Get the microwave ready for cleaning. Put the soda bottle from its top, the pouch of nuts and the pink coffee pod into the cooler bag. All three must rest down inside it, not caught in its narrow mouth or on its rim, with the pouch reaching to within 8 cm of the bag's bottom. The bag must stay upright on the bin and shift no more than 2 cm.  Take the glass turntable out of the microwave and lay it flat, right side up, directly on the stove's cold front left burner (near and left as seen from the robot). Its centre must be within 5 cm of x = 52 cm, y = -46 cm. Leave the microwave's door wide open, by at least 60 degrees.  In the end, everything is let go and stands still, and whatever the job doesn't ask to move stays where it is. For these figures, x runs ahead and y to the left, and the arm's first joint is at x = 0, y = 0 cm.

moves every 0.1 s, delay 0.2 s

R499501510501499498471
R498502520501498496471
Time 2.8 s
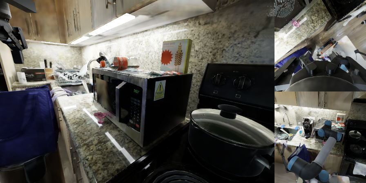C515 R414507320502600499509499400085

R495504543502495492473
R493506558503493490487
R490508574504492487500
R489509577504492486500
R489509581504491485500
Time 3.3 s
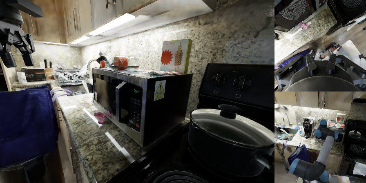C515 R413508339515599504516502401056

R489510581504491485500
R489510581504491485500
R489509580503491485500
R492510581503491485500
R495513581504491485500
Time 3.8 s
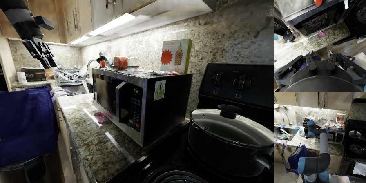C515 R408511372535593513529503404056

R502519579504492486500
R507523577504493486500
R514528570504494488500
R517530564504495489500
R523534556503496490500
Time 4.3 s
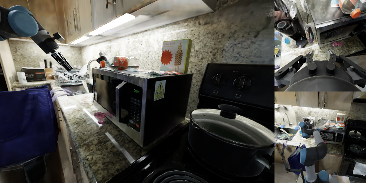C515 R409517407552581525541501409056

R526536553503497491500
R531540547503498492500
R533541545503498493500
R535542541502498493500
R535541539502498494500
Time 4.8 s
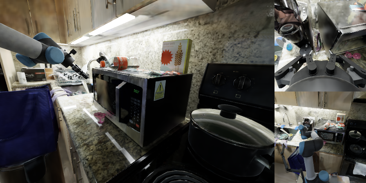C515 R420532432562571533546501411056

R528533529502499495500
R521525521501500497500
R510513509
R505507504
R501503499
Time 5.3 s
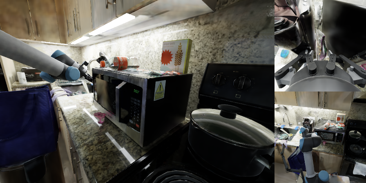C515 R432546446567565536548500412056

R501503499
R501503499
R501503499
R500503499
R500502500
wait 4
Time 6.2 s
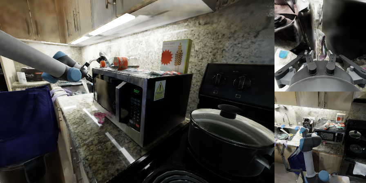C515 R433547447567565536547500412056

R506508504498499503500
R513514507497498506500
R520522512495497510500
R523524513494497511500
R521522512495498509500
R517518510497499505500
R511513507
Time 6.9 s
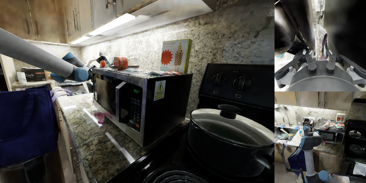C515 R440555451558574533550500414056

R510511506
R506506503
R503502502
hold
hold
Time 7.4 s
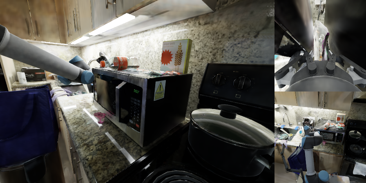C515 R444560453556577532551499414056

R501499501500500500460
R500499501500500500460
R500500500500500500460
R500500500500500500460
R500501499500500500463
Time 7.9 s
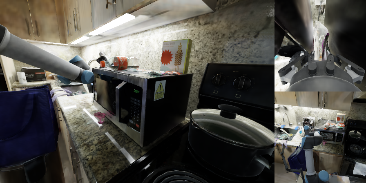C515 R444560453556577532551500414039

R500500499500500501463
R500500499500500500463
hold
hold
hold
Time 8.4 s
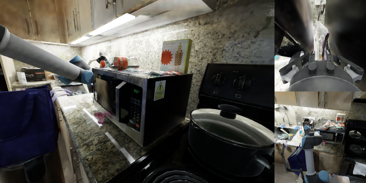C515 R444560453555577533551500414037

hold
R493498497
R488496494
R479496489
R474496487
R470495486
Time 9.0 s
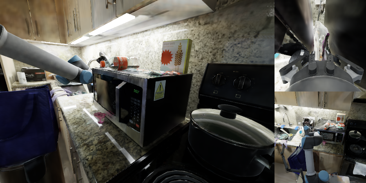C515 R442560452555577532551499414037

R470495486
R474495487
R477495489
R487494494
R494494498
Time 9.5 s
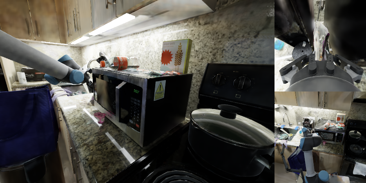C515 R430560445555577532551499414036

R499495500
R499495501
R500495501
R500496501
R500497500
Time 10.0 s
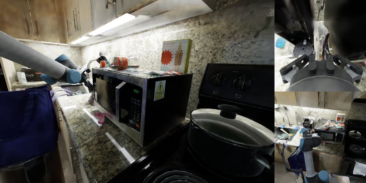C515 R427559444555577532551499414035

R500498500
hold
hold
hold
R500500500500500500527
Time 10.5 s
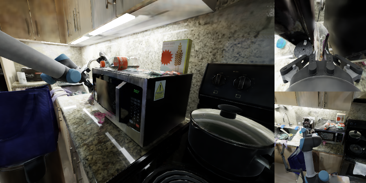C515 R427558444556577532551500414034

R500500500500500500527
R500500500500500500527
R500500500500500500520
R500500500500500501508
hold
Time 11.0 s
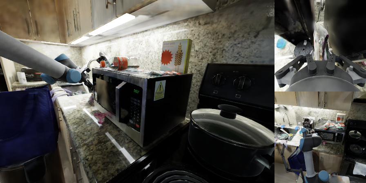C515 R427558444556576533551500414057

hold
hold
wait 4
R505497503
R510493505499500501500
R515489508498500502500
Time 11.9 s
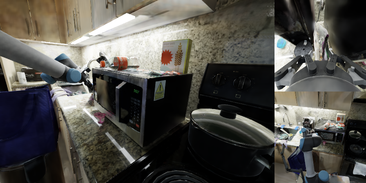C515 R427558445555577533551500414061

R517489509498500503500
R516490509498500503500
R514492508498500503500
R508498505
R504502502
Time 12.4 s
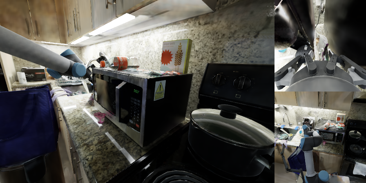C515 R434552448553579531551500414061

R501506500
R500505500
R500505500
R500505500
R500504500
R500503500
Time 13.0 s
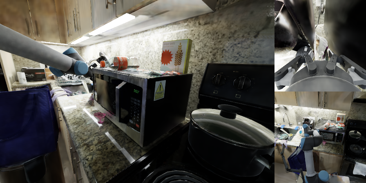C515 R435551449552580531551500414061

hold
hold
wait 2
R500500500500500500460
R500500500500500500460
R500500500500500500460
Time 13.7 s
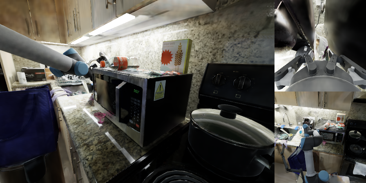C515 R435552449552580530551500414060

R500500500500500500460
R500500500500500500463
R500500500500500500464
R500500500500500500464
hold
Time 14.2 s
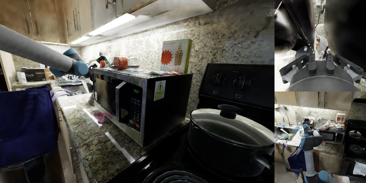C515 R435552449552580530551500414036

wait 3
R497490498
R494480497
R488468493
R483460491
R471452482501501500490
R461450475500503501490
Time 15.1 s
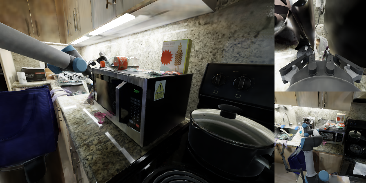C515 R433546447551581530551499414036

R453449469500503501490
R452450468500503501490
R451451467500503502490
R451452466499504504490
R451453465499505506490
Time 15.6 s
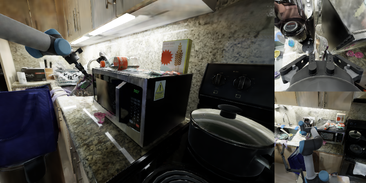C515 R415528436550582526548499412036

R451454464498505507490
R451455462498506509490
R450457461497507510490
R450458460497508512490
R450459460496508513490
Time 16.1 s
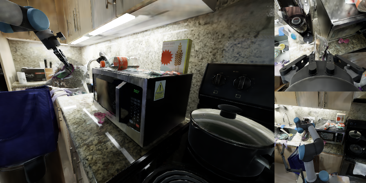C515 R393511419542589518540499409036

R449465458496507514490
R447470458496507515490
R447481460496506516490
R450487464497505516490
R452497466497503516490
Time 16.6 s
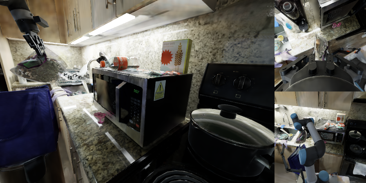C515 R371498401523597506529499404035

R452501467497503516490
R460504473497502513490
R468503479498502510490
R484500488500501505490
R492498494
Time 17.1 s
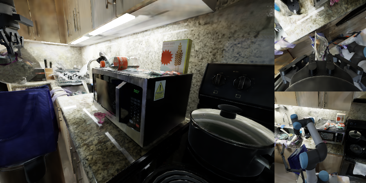C515 R351499387500600499524499403035

R499496498
R499496499
R499496499
R499496499
R499497499
R500498499
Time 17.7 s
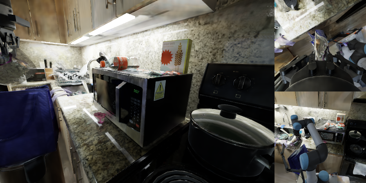C515 R348499385496600499524500403035

hold
hold
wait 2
R500510501
R500520501
R500534501
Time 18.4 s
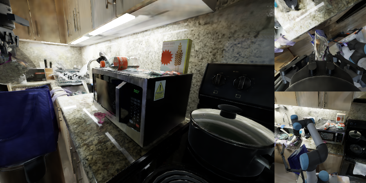C515 R348499385497600499524500403035

R501540500
R501544500
R502543499
R502542498500502499490
R503542497500503498490
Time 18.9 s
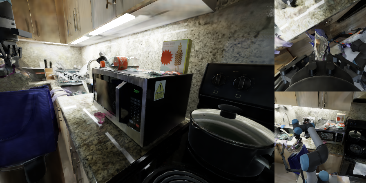C515 R348514386497600499524500403035

R503542497500504498490
R502542497500503498490
R502542496500504498490
R502542496500504497490
R502542496500504497490
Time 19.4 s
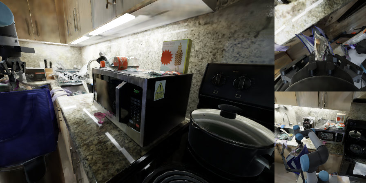C515 R349533385499600500519500402035

R501542496500504497490
R500543496500504497490
R500544496500503496490
R499544497500502496490
R500543497499502497490
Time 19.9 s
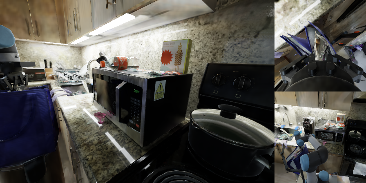C515 R350551383504600501513501401035

R499542497499502498490
R499542497499501498490
R498542497500500497490
R498542497
R498542497499500498490
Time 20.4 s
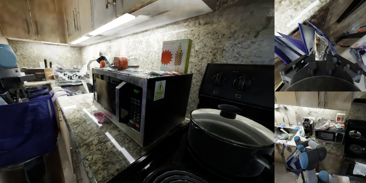C515 R350568382509600502511501401035

R498541497499500498490
R498535497
R498529496499500498490
R499524497
R499524497499500498490
